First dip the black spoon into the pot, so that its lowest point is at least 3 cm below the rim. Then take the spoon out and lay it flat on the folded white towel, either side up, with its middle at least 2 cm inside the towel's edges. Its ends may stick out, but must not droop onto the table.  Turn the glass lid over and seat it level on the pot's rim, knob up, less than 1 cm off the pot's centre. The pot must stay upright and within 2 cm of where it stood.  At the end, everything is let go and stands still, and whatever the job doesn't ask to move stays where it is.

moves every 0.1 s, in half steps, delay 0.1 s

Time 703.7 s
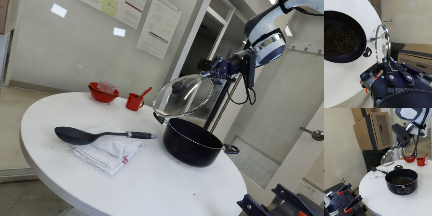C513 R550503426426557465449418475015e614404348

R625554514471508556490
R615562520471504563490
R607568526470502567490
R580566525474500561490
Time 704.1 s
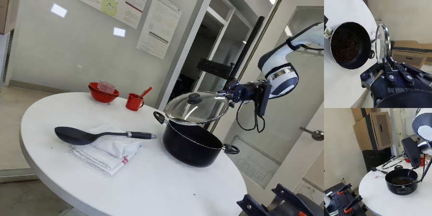C513 R571515428413533463470405488015e627419358

R558562522477498556490
R533542517482496547490
R517522515485494540490
R507500512489494532490
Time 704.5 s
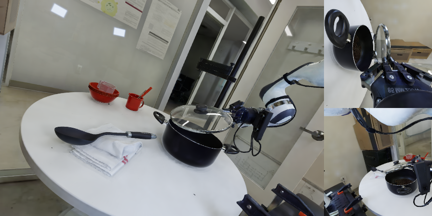C513 R581528430408512462489401496015e636441365

R506484510491496527490
R503472505491498520490
R501466502491498518490
R500462500490498516490
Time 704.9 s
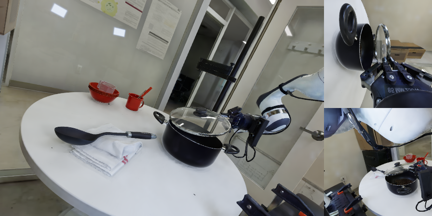C513 R581531431408507461494400496015e637451367

R499460498490498514490
R499462496490498514490
R498462493490498514490
R500470494491500512490
